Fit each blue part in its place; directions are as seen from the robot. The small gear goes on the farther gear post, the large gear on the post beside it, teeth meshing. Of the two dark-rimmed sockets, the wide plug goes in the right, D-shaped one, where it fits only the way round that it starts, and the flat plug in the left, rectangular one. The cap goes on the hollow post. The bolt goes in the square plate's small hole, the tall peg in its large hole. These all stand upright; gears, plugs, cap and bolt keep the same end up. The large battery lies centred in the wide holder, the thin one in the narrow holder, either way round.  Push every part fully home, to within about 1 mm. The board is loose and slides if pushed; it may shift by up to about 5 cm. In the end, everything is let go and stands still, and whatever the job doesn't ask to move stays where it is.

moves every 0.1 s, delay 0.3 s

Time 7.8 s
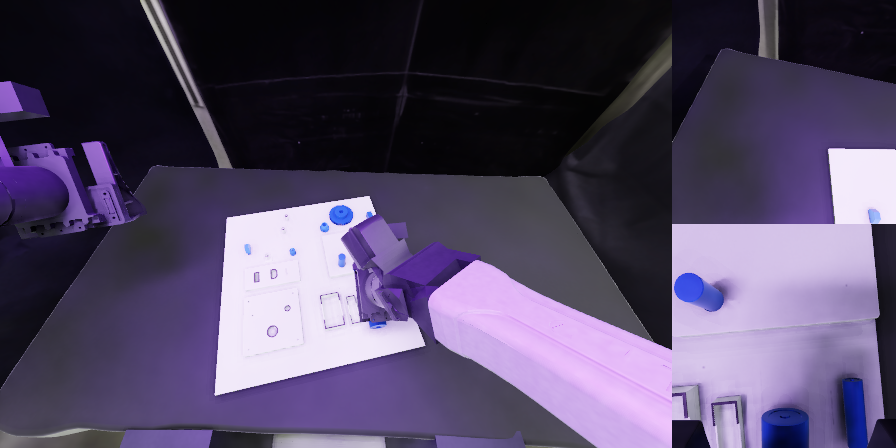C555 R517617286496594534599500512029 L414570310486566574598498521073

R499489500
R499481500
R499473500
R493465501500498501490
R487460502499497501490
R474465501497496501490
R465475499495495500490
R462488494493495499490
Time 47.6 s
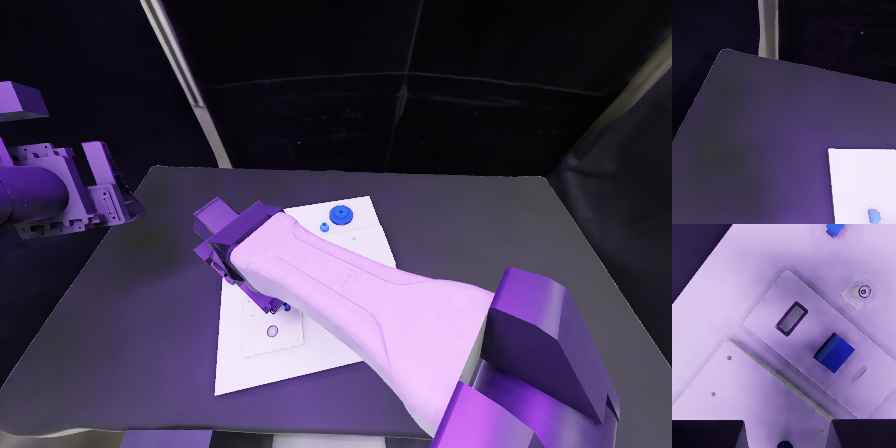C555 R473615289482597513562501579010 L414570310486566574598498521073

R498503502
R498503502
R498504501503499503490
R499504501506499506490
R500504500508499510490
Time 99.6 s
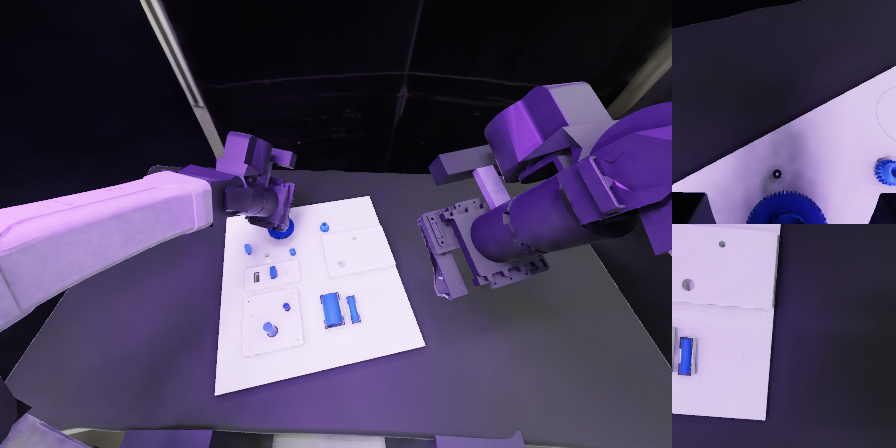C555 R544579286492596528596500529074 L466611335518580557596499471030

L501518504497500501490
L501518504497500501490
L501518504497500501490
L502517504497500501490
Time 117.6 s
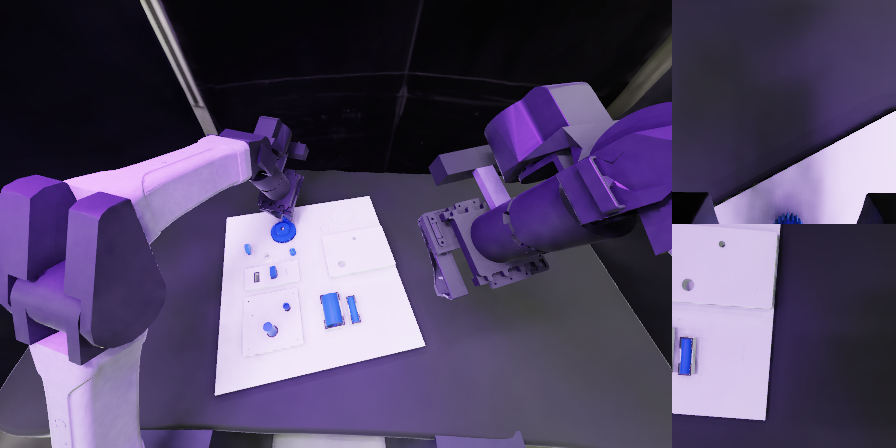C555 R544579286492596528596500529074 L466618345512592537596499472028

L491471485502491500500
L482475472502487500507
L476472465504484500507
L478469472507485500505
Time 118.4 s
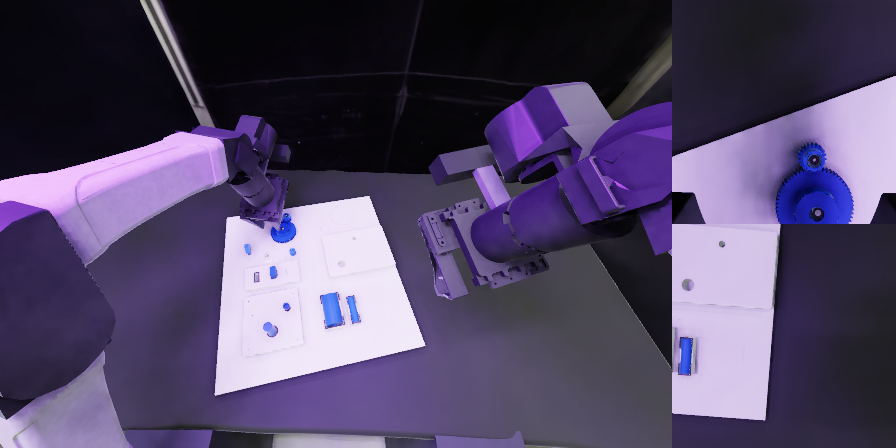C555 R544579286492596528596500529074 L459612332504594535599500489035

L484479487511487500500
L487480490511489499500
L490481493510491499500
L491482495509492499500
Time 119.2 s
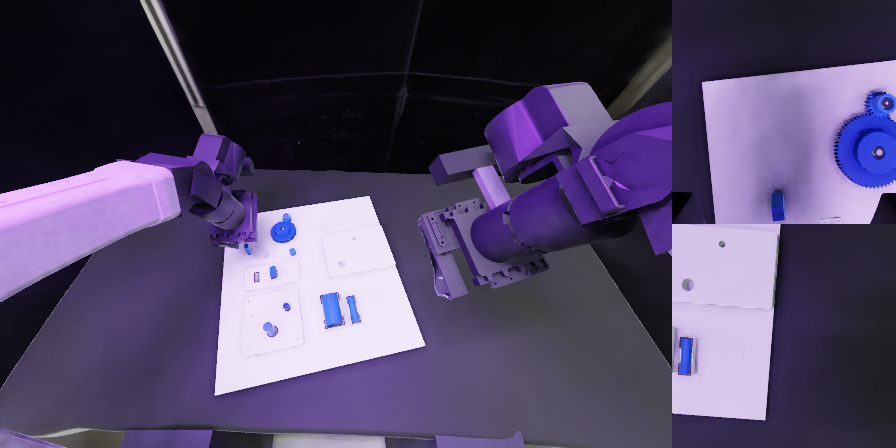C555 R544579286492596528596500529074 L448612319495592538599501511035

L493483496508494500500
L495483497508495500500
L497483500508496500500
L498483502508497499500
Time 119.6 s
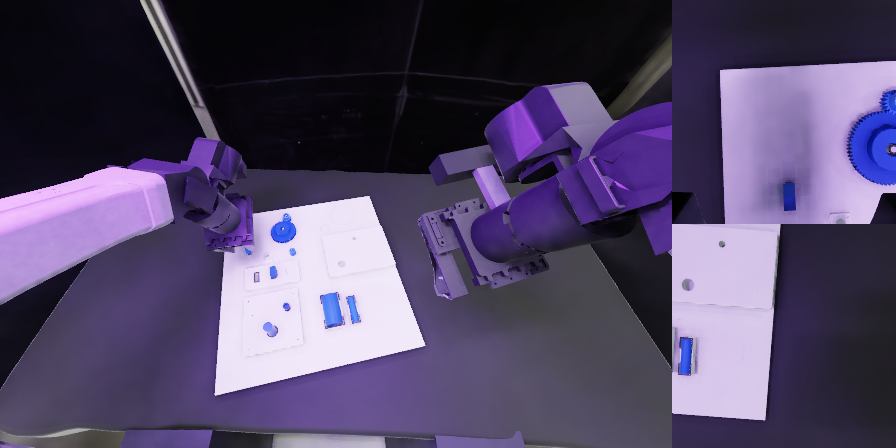C555 R544579286492596528596500529074 L447612317492592538599501517035

L499484503507498499500
L499484502507499500500
L500484502507500500500
L500485503506500500500
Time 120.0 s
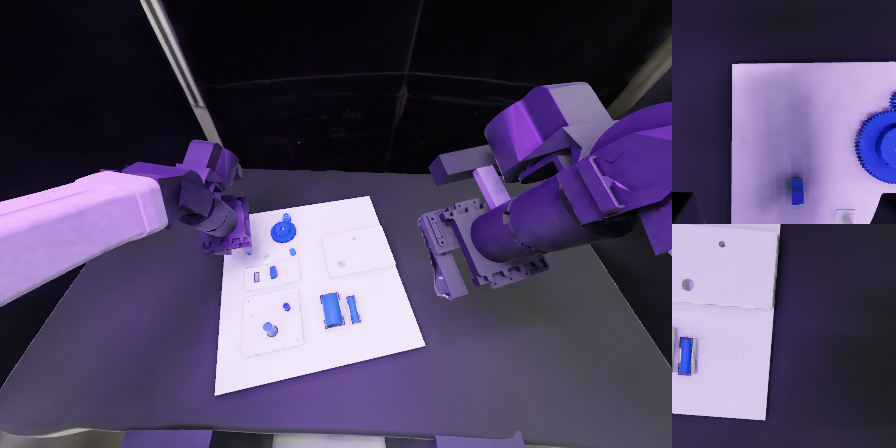C555 R544579286492596528596500529074 L446611316491592539598501519035

L501490503504500500500
L501497502
hold
hold
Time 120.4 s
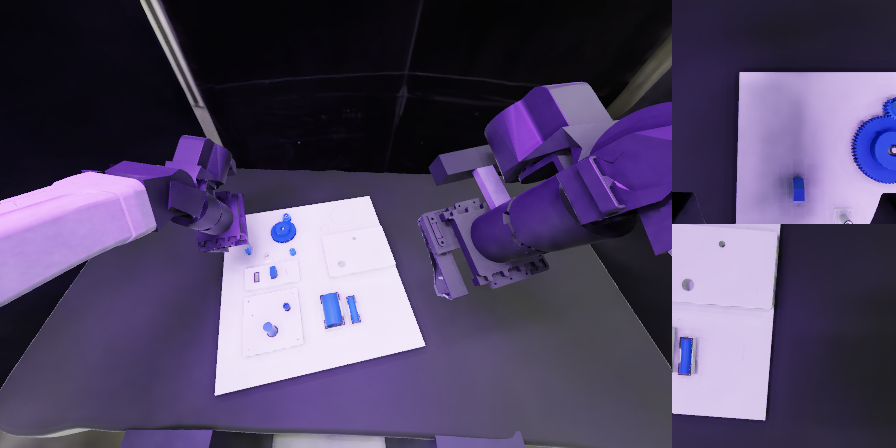C555 R544579286492596528596500529074 L445607317491589544598500520035

hold
L502503501500499500500
L503505503500498500500
L503509505500497500500
L504513506499496500500
L505518507499497500500
L505522507
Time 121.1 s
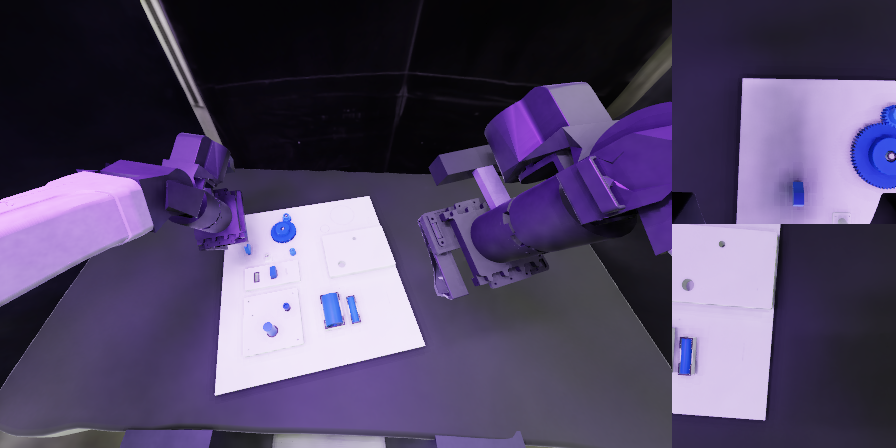C555 R544579286492596528596500529074 L445607318490589545597499522035

L504517506
L503517504
L502517503
L502518502
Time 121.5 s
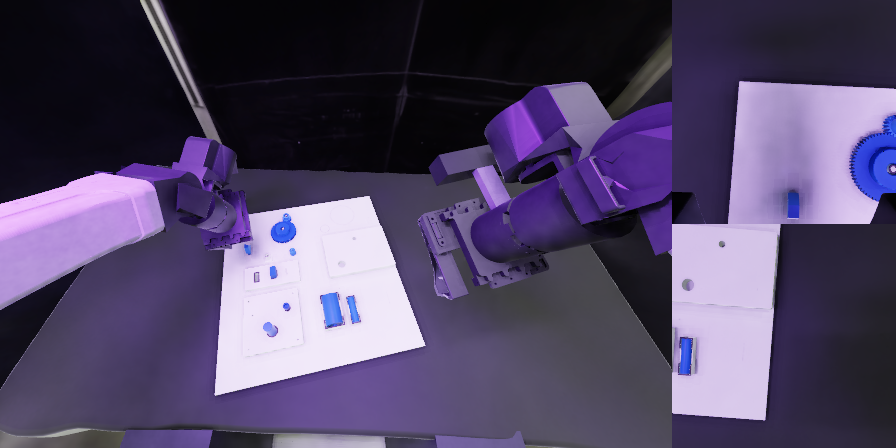C555 R544579286492596528596500529074 L446610320489588545597499525035

L502520501497500500500
L502520501497500500500
L502518501497500500500
L502517500497501500500
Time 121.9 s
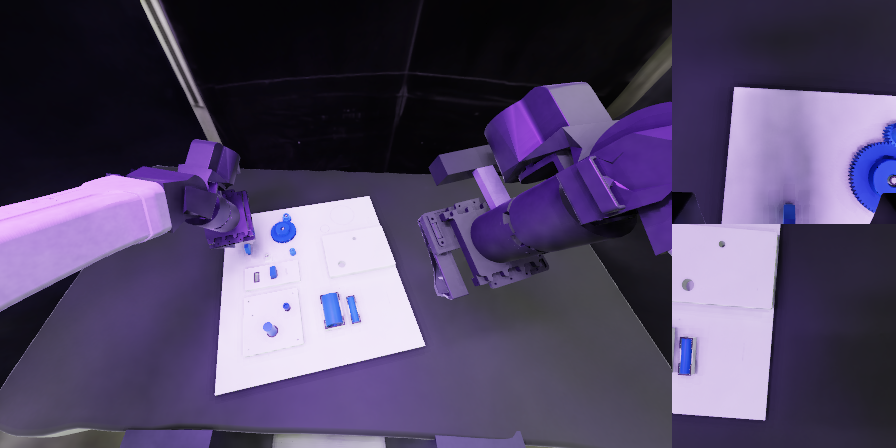C555 R544579286492596528596500529074 L447612322489588546597499525035

L502514499497501500500
L502512498497501500500
L501511497497501500500
L501511497497501500500
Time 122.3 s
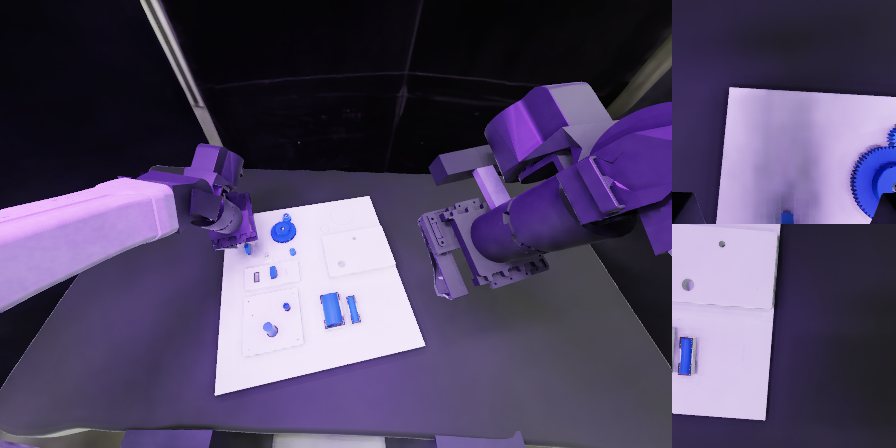C555 R544579286492596528596500529074 L447614323489588546597498526035

L501511497497501501500
L501511496496501501500
L501510496497501501500
L501507497
L501503498
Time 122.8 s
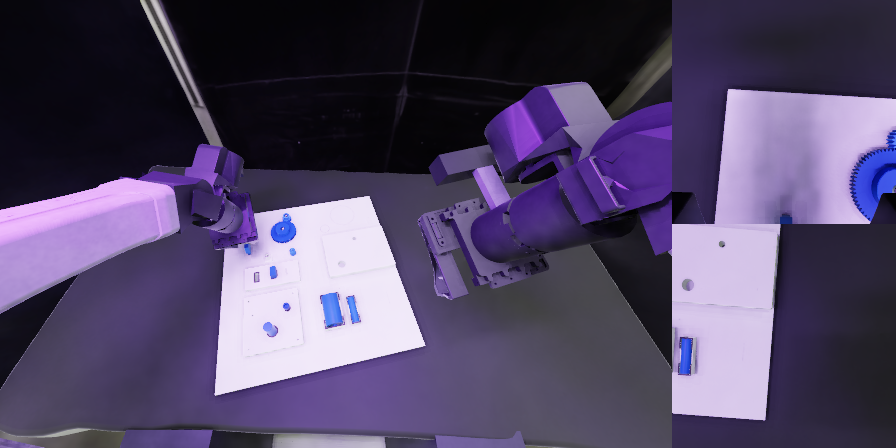C555 R544579286492596528596500529074 L447615323489588546597498526035

hold
hold
hold
L500499501500500500464
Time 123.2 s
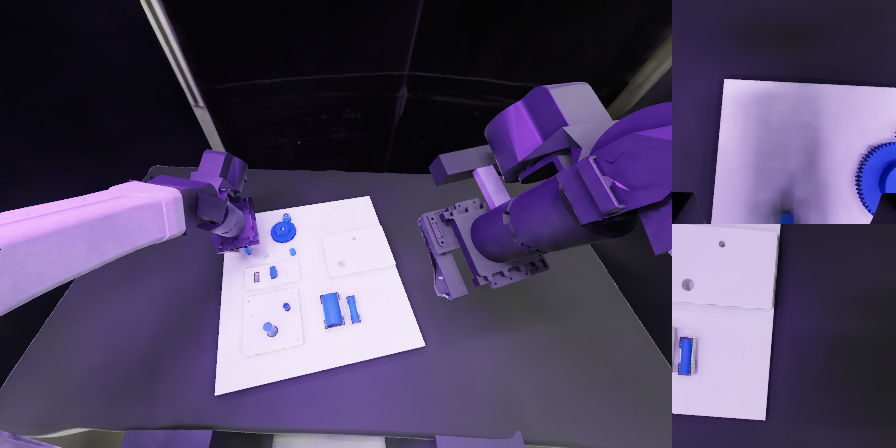C555 R544579286492596528596500529074 L447617322489589544597500525035

L500499501500500500464
L500499501500500500478
L500499501500500500493
L500499501500500500493
L500499501500500500493
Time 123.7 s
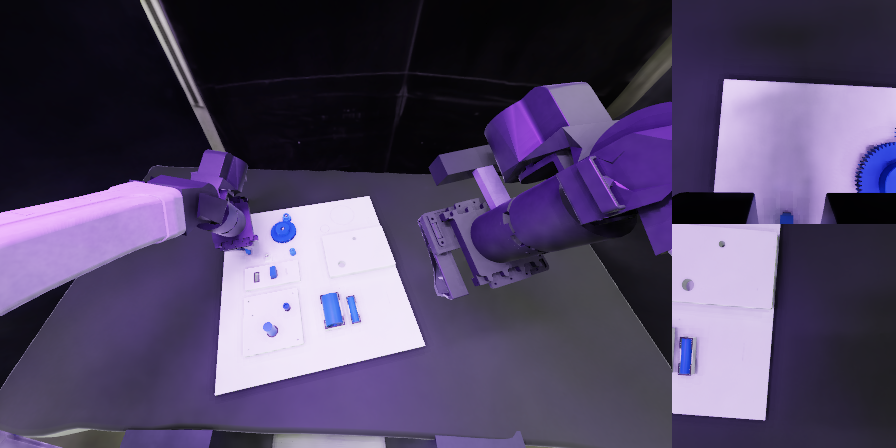C555 R544579286492596528596500529074 L447617322489589544597500525007

L500494501
L500488501
L501478499497500499493
L502469496495501499493
L507471481492502498493
L512480464489502497493
L514489453487502497493
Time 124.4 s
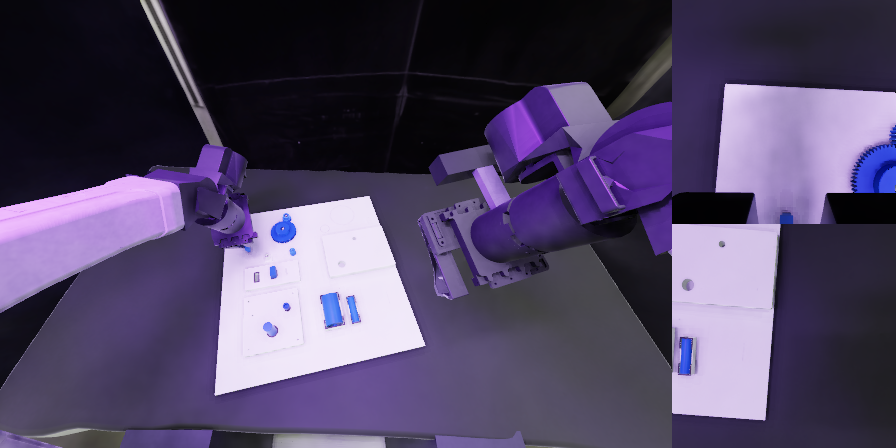C555 R544579286492596528596500529074 L447612323489589544597500525007

L515493454488502497493
L512496461491501496493
L508500467492500497493
L506502472493499497493
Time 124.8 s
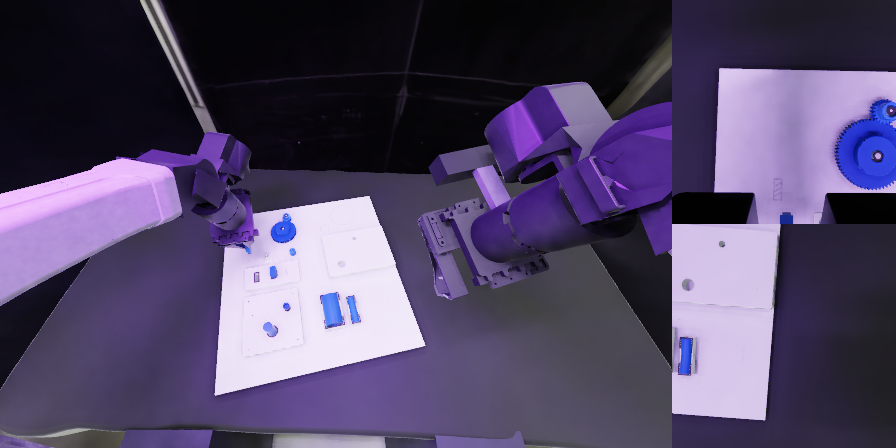C555 R544579286492596528596500529074 L452609316491593536598501521007

L506499478495499497493
L505497483497499497493
L504497487499499497493
L503498490499499497493
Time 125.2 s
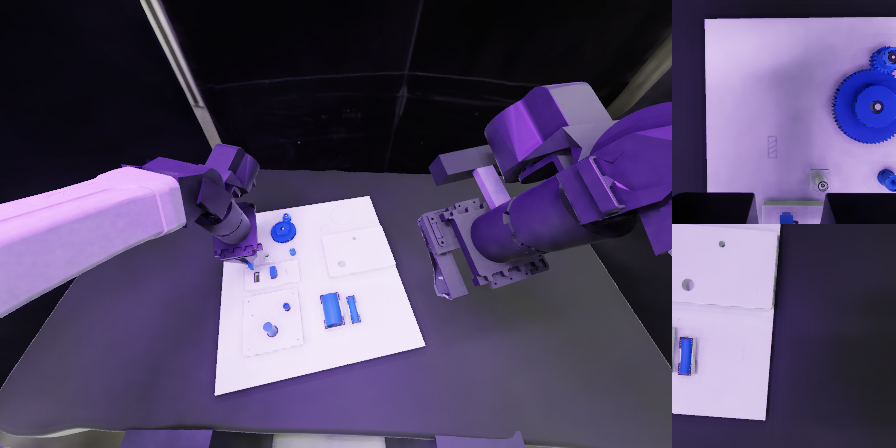C555 R544579286492596528596500529074 L454612309492596528598502520007

L502500491500498497493
L503500494500499497493
L503501495501499497493
L503498497501499497493
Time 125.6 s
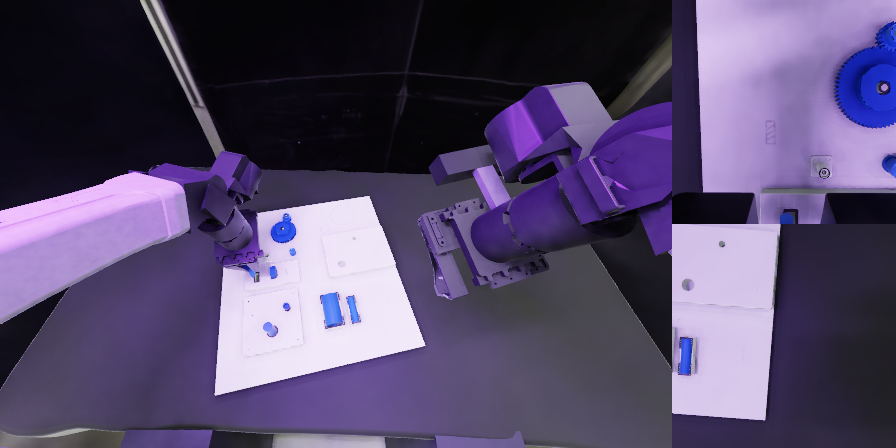C555 R544579286492596528596500529074 L454613306493596526598502520007

L503497498502499497493
L503496499502499498493
L503496499502499498493
L503496499502499498493
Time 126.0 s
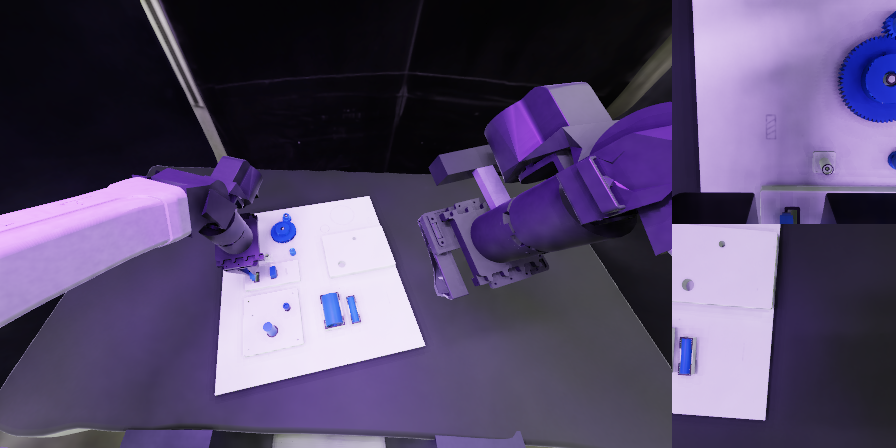C555 R544579286492596528596500529074 L454615305493597524598502520007

L502496499502498498493
L502495498
L502495499
L501496500
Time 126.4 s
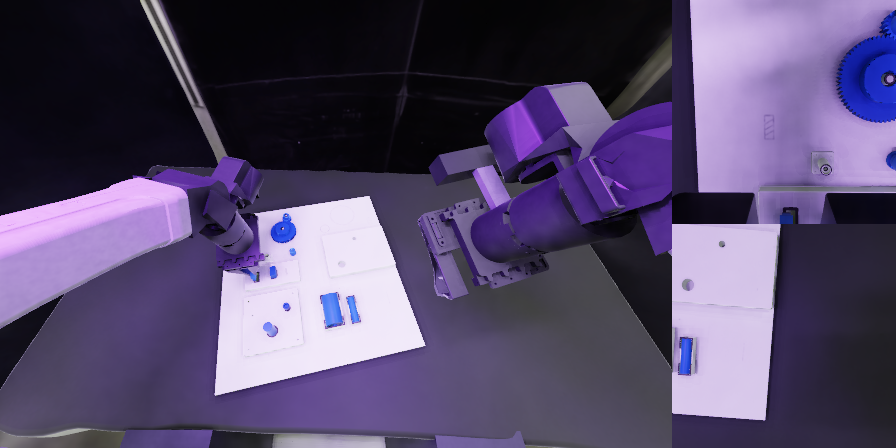C555 R544579286492596528596500529074 L454615305493597525598502520007

L501497500
hold
hold
hold
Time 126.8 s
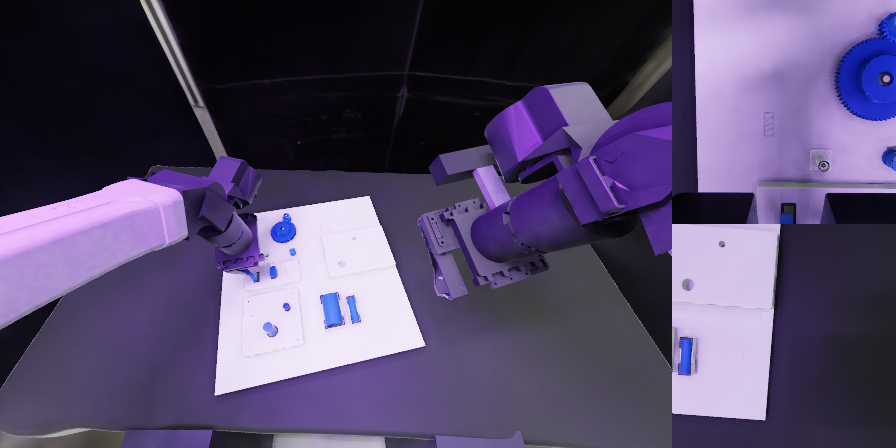C555 R544579286492596528596500529074 L455614305494596526598500521007

hold
L500501500
L502502500499501500493
L501502500
L501503500
L500504500
L500505500
L500506500498501501493
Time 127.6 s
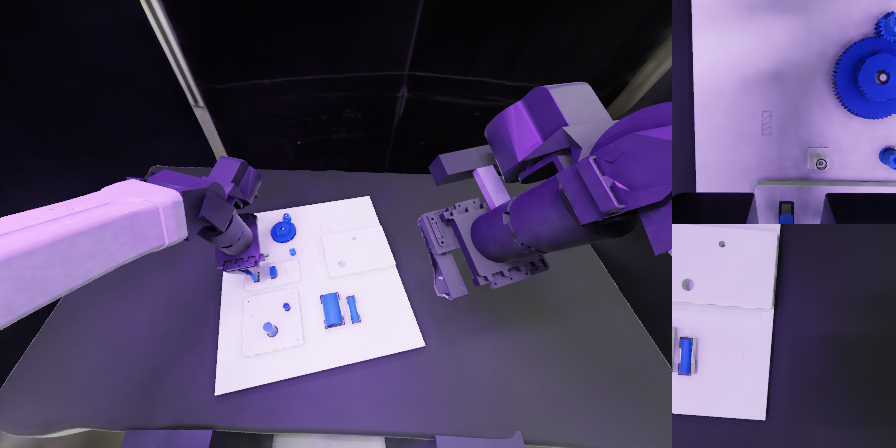C555 R544579286492596528596500529074 L455614305495596526598500521007

L500506500
L499506500
L499507500
L499507501497500501493
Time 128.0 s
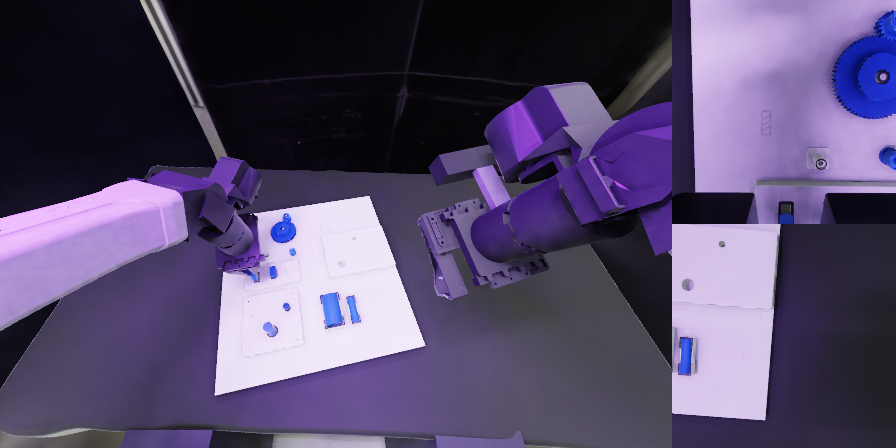C555 R544579286492596528596500529074 L455614305495596526598500521007

L499508503497500501493
L499508504497500501493
L499508505497500501493
L499508506
L499506507
L499506506
L499506506
L500506505
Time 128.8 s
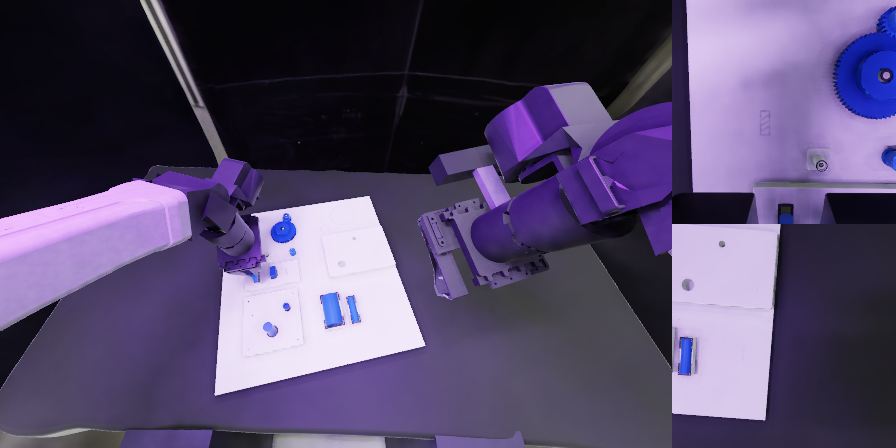C555 R544579286492596528596500529074 L455615305495597525598500521007

L500506505
L500506505
L499506505
L499506506
L500505505
L500504504
L500503502
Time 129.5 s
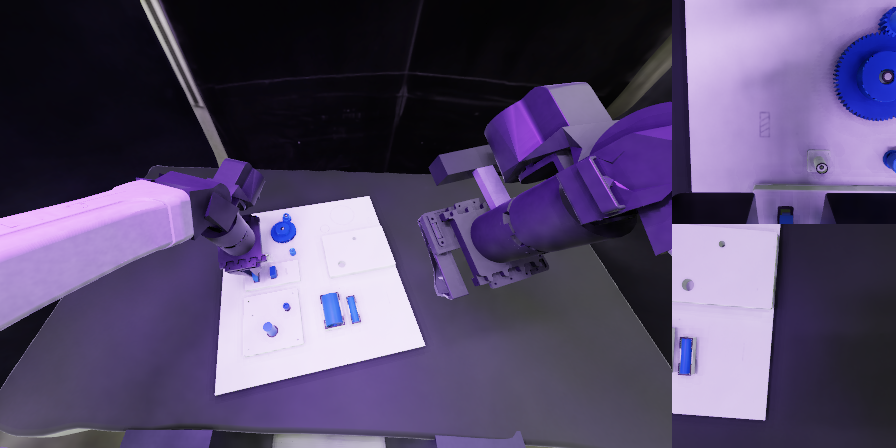C555 R544579286492596528596500529074 L455616305494597524598501521007

L500501502
L500501502
L500501502
L500501502
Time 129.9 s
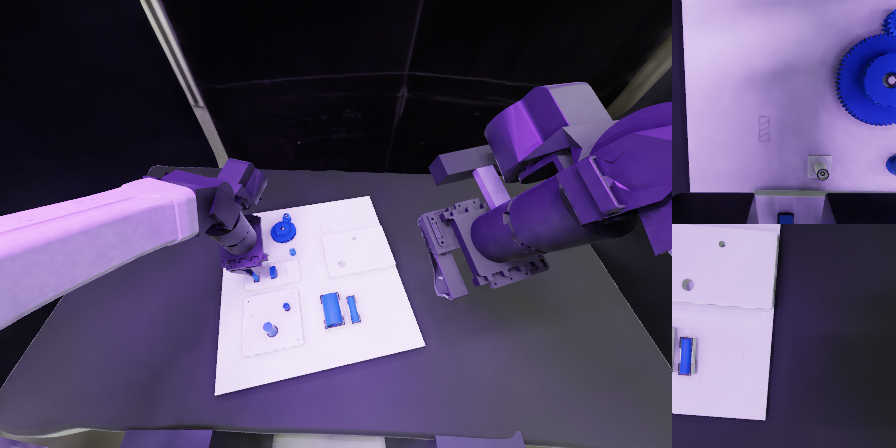C555 R544579286492596528596500529074 L455616305494597523598502520007

L500501502
L500501502
L500501501506500501493
L499502499511500502493
L500503498516500502493
L498504499518499503493
L498504499515499503493
L498505498513498503493
L498505499509498503493
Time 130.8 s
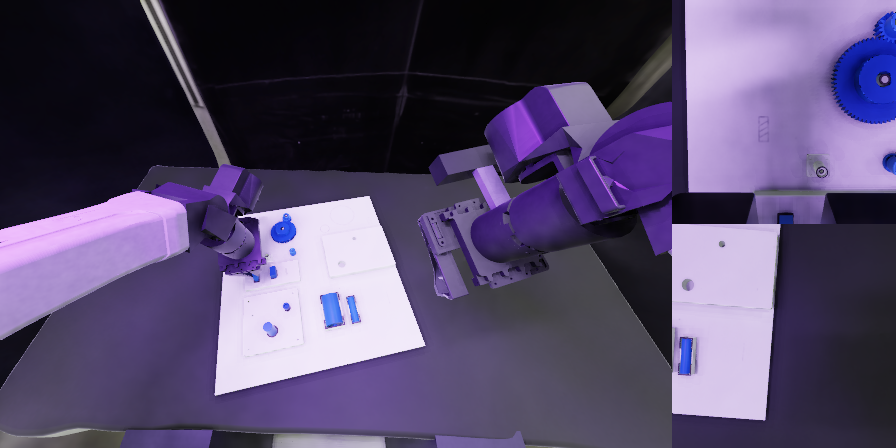C555 R544579286492596528596500529074 L455617305495595532598499520007

L499504499505498502493
L498504499502498502493
L498504499502497501493
L498504499502497501493
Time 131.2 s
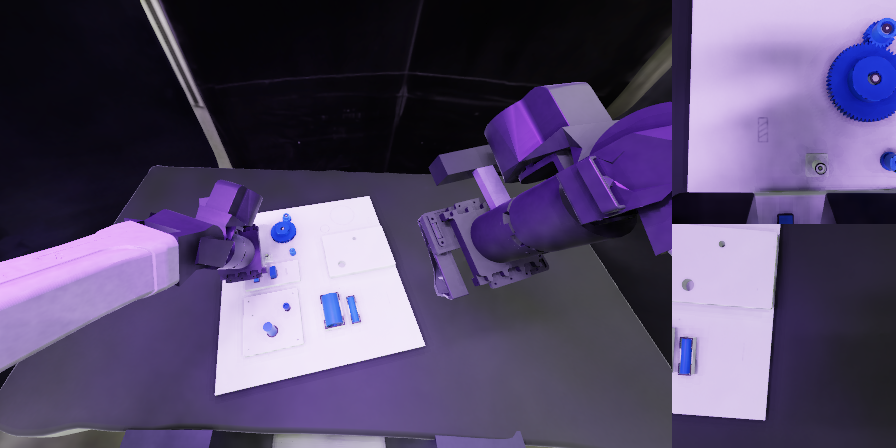C555 R544579286492596528596500529074 L455618305493590543598499518007

L498504499502497501493
L498504499502497501493
L498504499502497501493
L498504499502497501493
L498504499502498501493
L499502499502498501516
L499499499502498501516
L499498499502497501515
L497496495500497502500
L496492492498498502500
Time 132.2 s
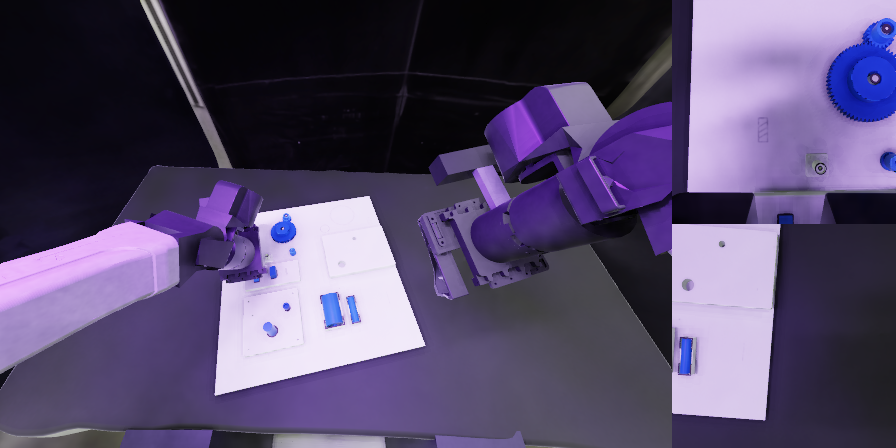C555 R544579286492596528596500529074 L456618306494589545598498519025

L496487492498498502500
L497479492498498502500
L496473491498498502500
L497473490497501503500
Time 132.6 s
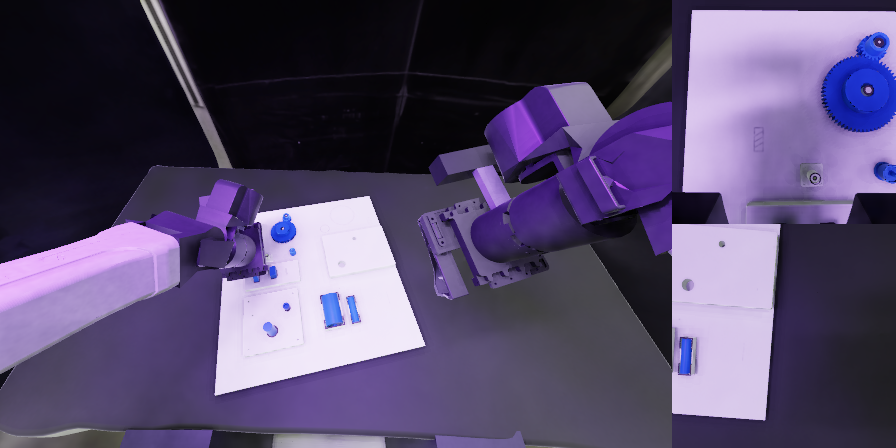C555 R544579286492596528596500529074 L456617307494589546598497519023

L498475489496504503500
L503478492493511503510
L509481495491517503510
L516488500489522504513
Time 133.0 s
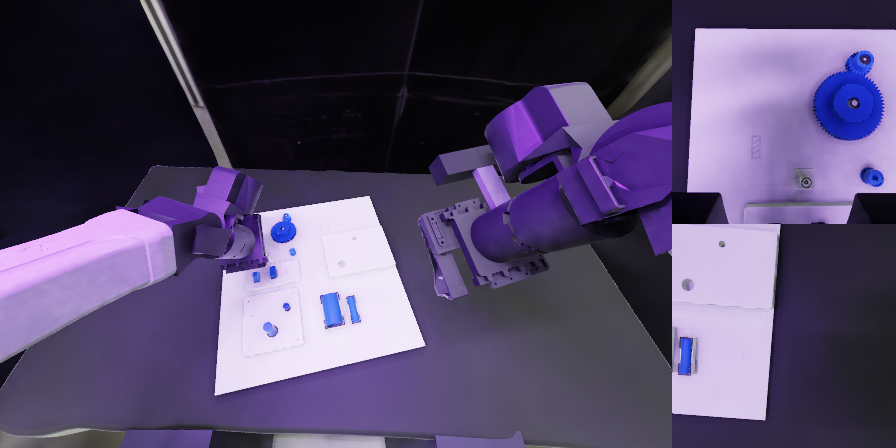C555 R544579286492596528596500529074 L457611309494589546598497519023

L520497500487524505505
L514502492487518505500
L512503490487517504500
L509500489488516504500
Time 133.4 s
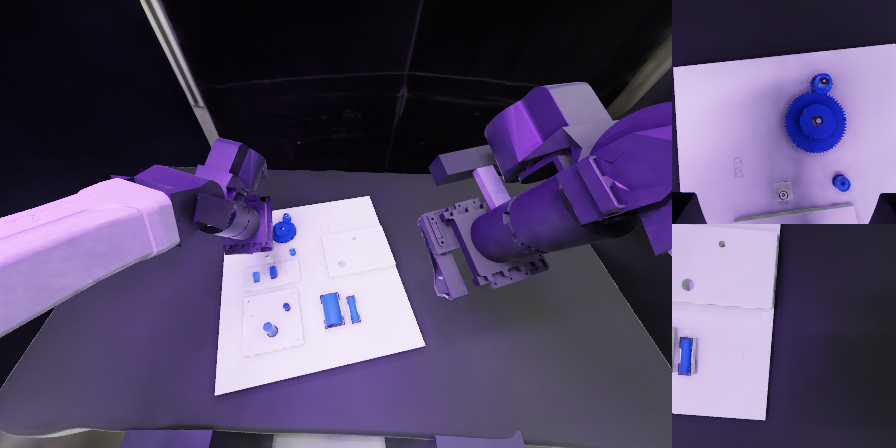C555 R544579286492596528596500529074 L462606315501590544600498502038

L510498493490516504500
L510498492490516504500
L508499489490516504500
L505499488490514503500
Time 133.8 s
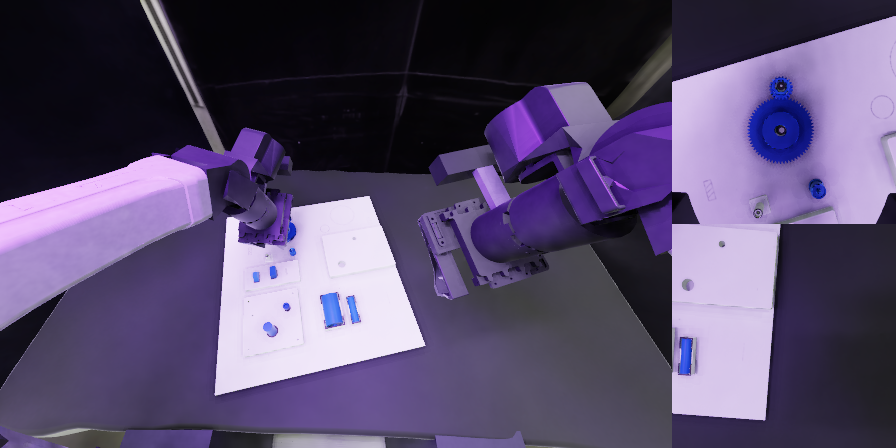C555 R544579286492596528596500529074 L466607319505592538599500487038

L503499487490513503500
L501498486492509503500
L501498487492510504500
L502498487492511504500
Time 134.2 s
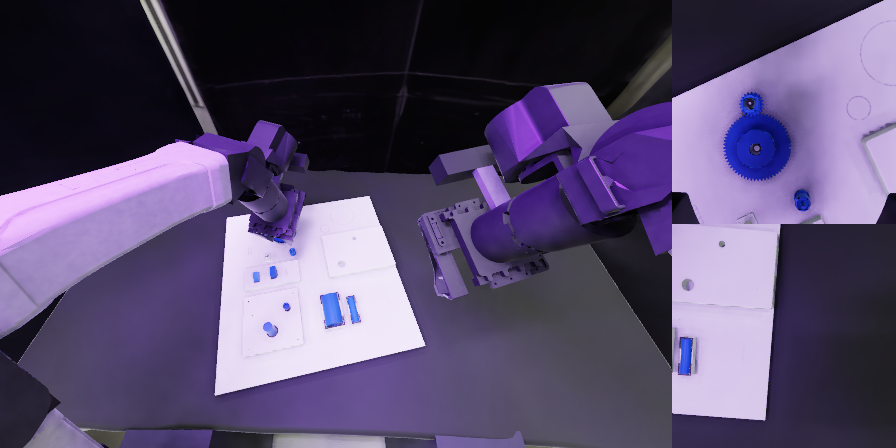C555 R544579286492596528596500529074 L470608321509594533597500474038

L504498489492512504500
L502498487492509503500
L499498484493506503500
L497497483494503503500
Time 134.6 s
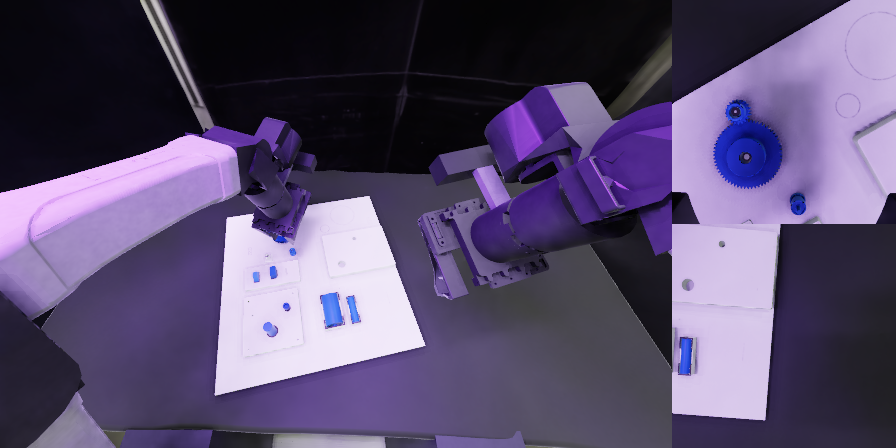C555 R544579286492596528596500529074 L471608322511595529594500466038

L497497483494502503500
L497497484495502503500
L497497485495502502500
L498496487496501502500
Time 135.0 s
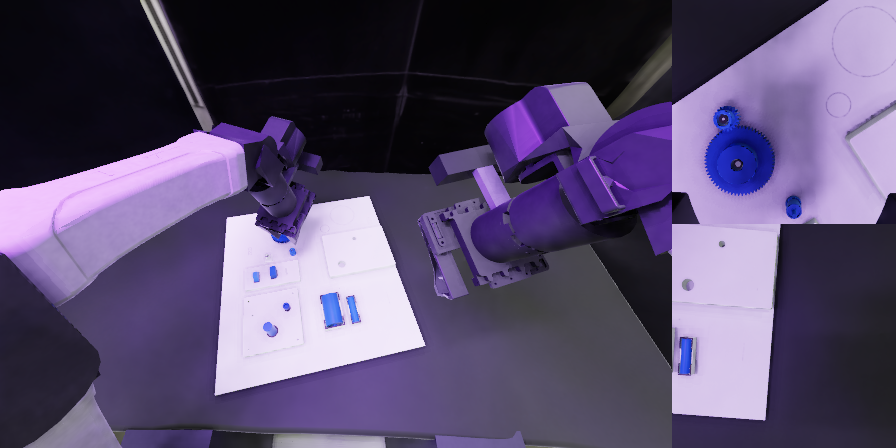C555 R544579286492596528596500529074 L472608322511596527593500463038

L498496491497501501500
L498496495
L499495499
L500495501
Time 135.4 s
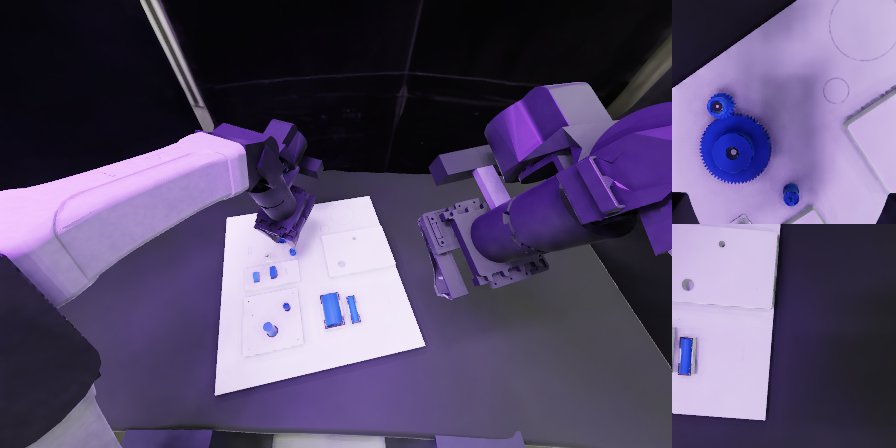C555 R544579286492596528596500529074 L471609318510597522592500461038

L501495503
L501496503
L501496503
L500497502
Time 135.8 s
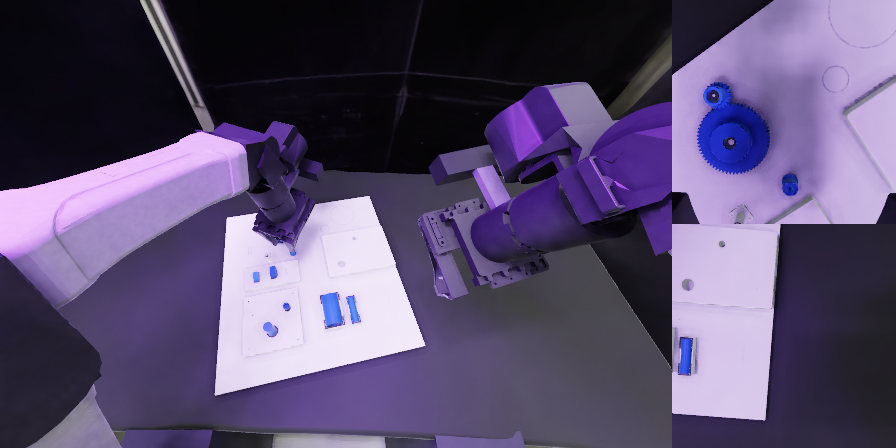C555 R544579286492596528596500529074 L471609317509597521592500461038

L500497502
L500497502
L500497501
L500498501
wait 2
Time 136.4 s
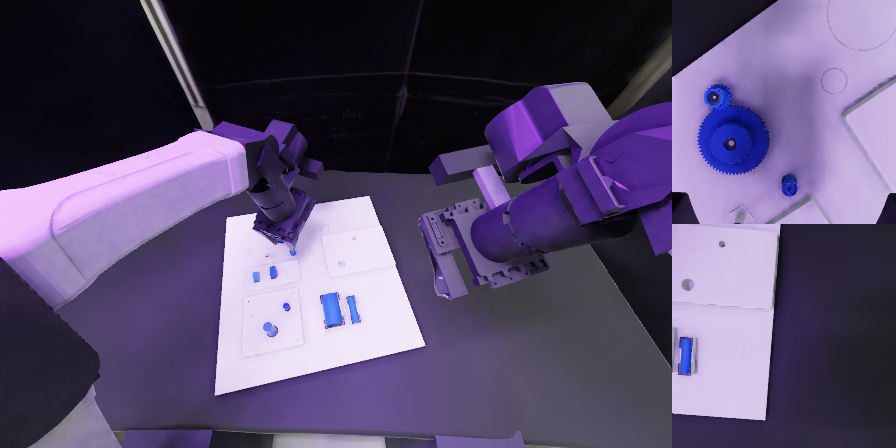C555 R544579286492596528596500529074 L471608318510597521592499461038

L501502501
L501502501
L500502500
L500502500
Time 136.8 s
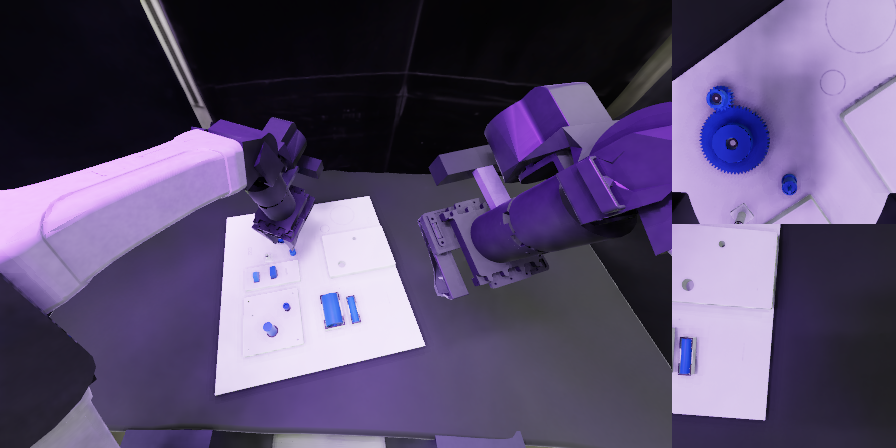C555 R544579286492596528596500529074 L471607318510597522592499461038

L500502500
L502511501
L503518503
L503519502
L503524501
L503526499497500502500
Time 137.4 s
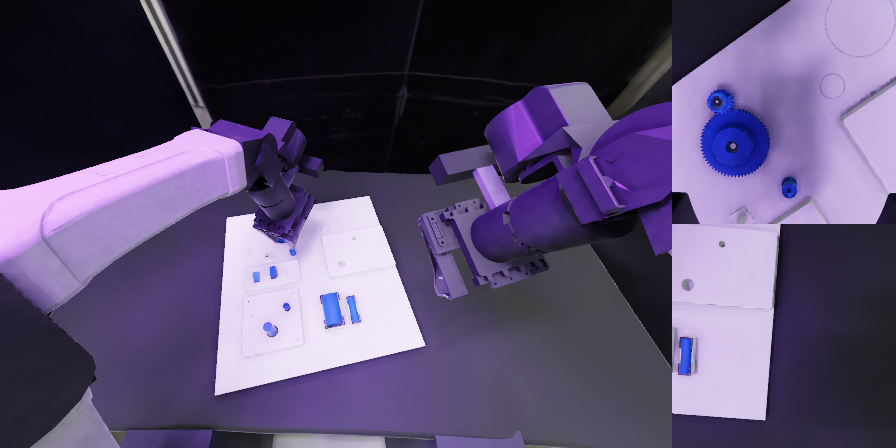C555 R544579286492596528596500529074 L472607319511596524592499461038

L503528499497501502500
L502528497496500502500
L501527497495500502500
L500526498496500502500
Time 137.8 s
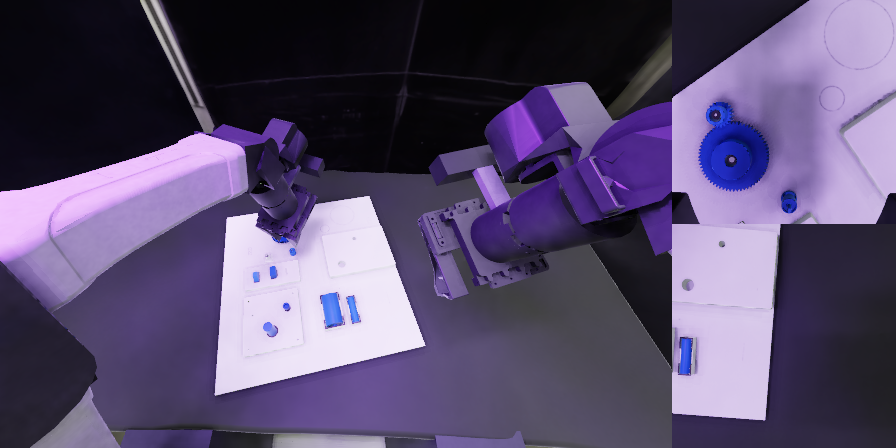C555 R544579286492596528596500529074 L473609321512596526592500460038

L500526498496500502500
L500524496496500502500
L499523496495500503500
L499523495495500503500
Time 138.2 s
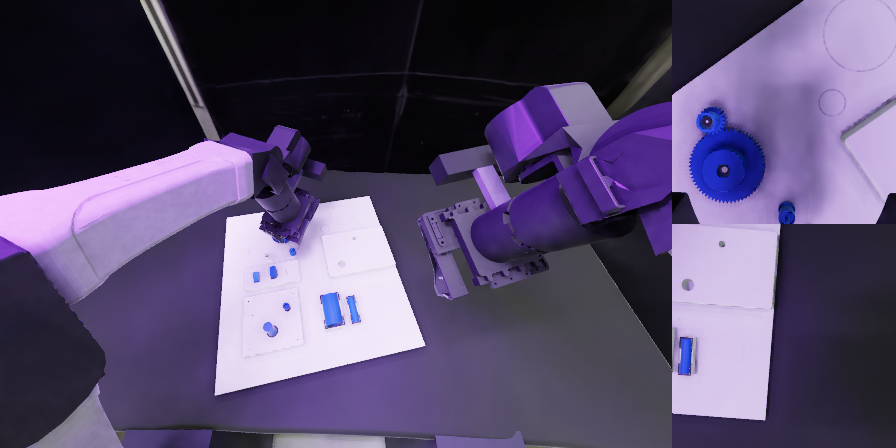C555 R544579286492596528596500529074 L473612321512596527592500460038

L499522495495500503500
L499520495495500502500
L499518495495500502500
L499518494495500502500
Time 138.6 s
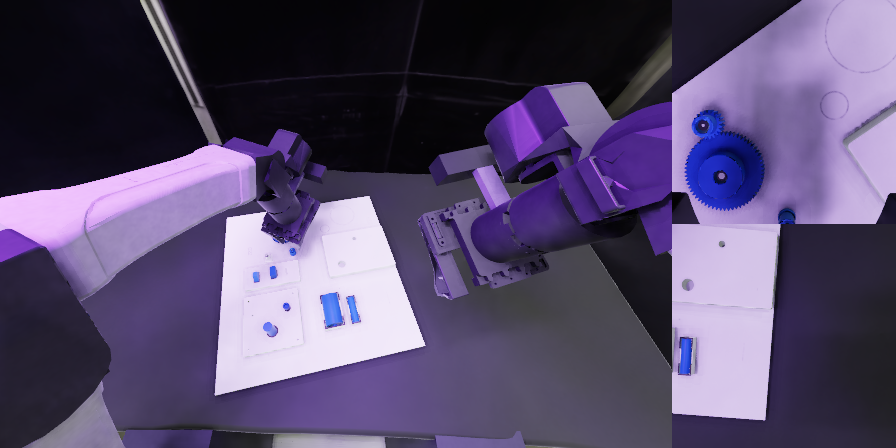C555 R544579286492596528596500529074 L474614322512596526592500460038

L499518494495500503500
L498518494495500503500
L498515494496500502500
L499509496
L499503498
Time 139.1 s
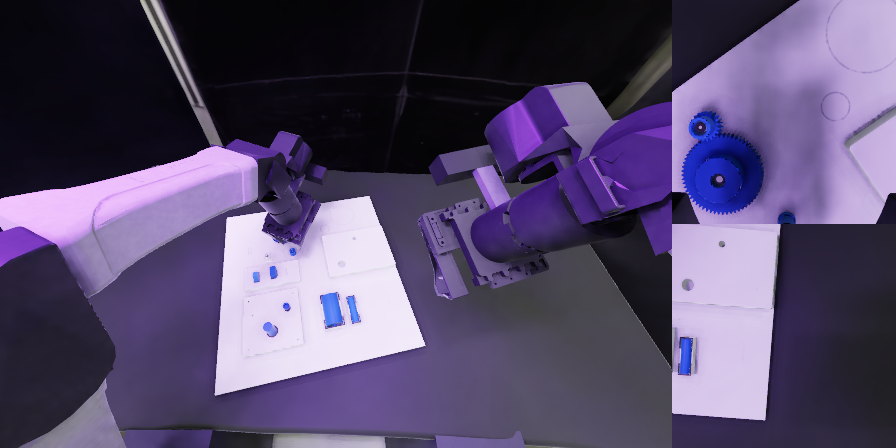C555 R544579286492596528596500529074 L474615322511596525592500460038

hold
hold
L501499500500500500461
L501500500500500500461
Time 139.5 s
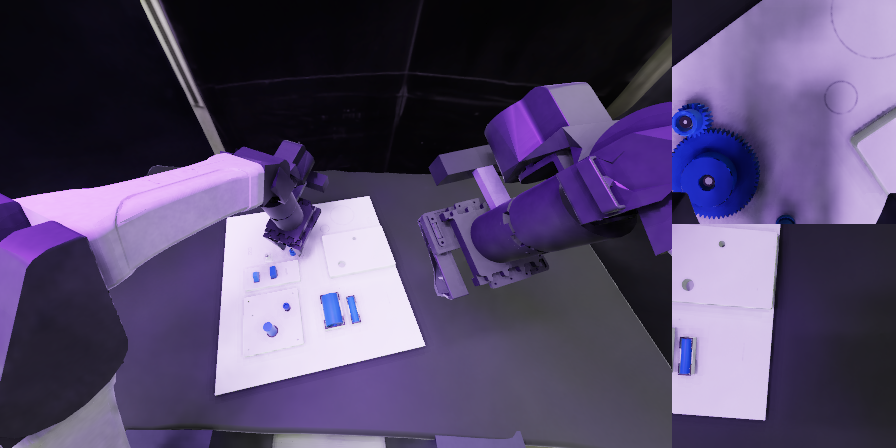C555 R544579286492596528596500529074 L473619320510597522592499460038

L500500500500500500474
L500500500500500500490
L500500500500500500490
L500500500500500500490
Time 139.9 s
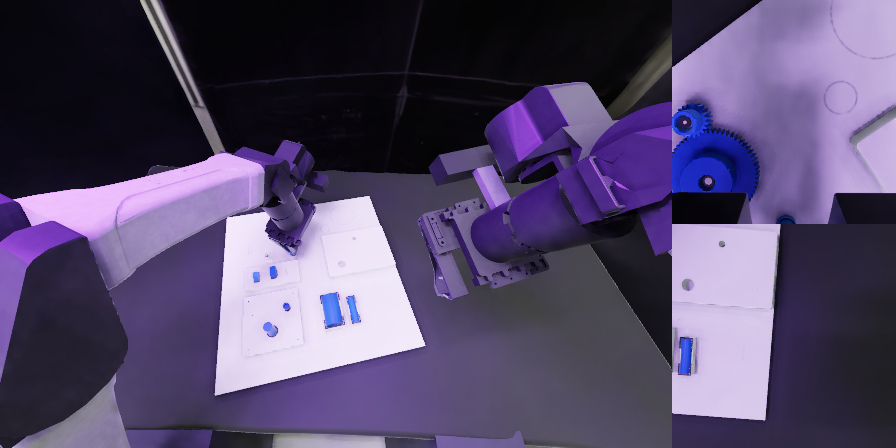C555 R544579286492596528596500529074 L473619320510597522592500460010

L500494500
L500489500
L500481500
L500473501
L497468500503498499490
L493466497506497498490
L478471490509495497490
L469472487512493496490
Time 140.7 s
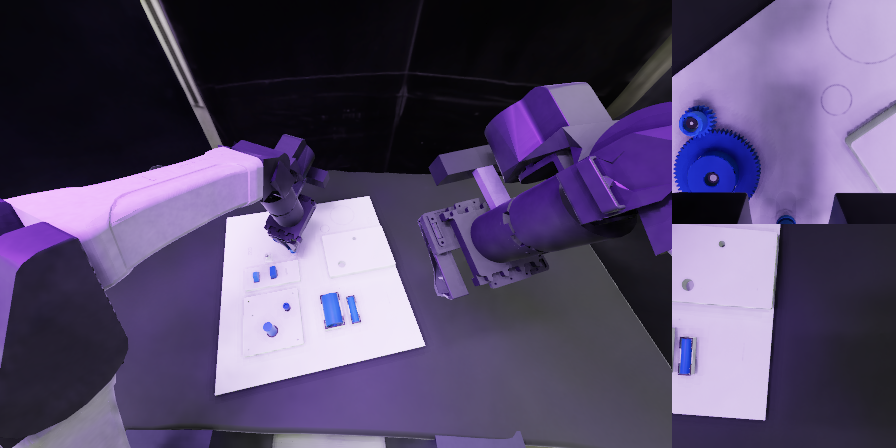C555 R544579286492596528596500529074 L474616321510597523592500460010

L467476491513493495490
L472484501514493495490
L481492507515494495490
L487497506513496496490
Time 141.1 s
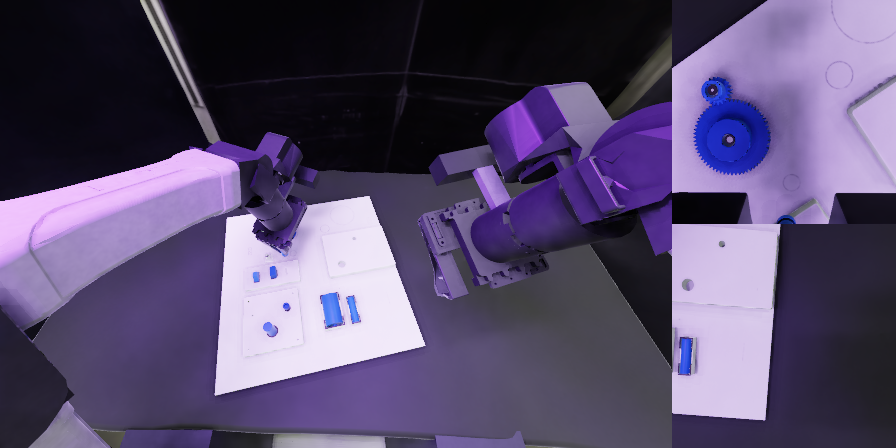C555 R544579286492596528596500529074 L467611315511596527593500464010

L489496506512497496490
L491491509512497496490
L493487510511498496490
L496488510510498497490
